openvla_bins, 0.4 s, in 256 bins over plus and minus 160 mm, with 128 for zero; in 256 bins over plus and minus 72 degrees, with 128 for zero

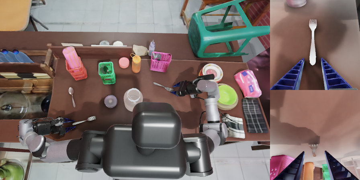R 283 -3 1195, -49 10 87, -43 84 -34, 51. L -429 238 1123, 78 -3 63, 31 89 -34, 43. Camera 1144, 1 -37 -93

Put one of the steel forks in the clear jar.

128 128 128 128 128 128 127 129 125 127 129 129 127 105
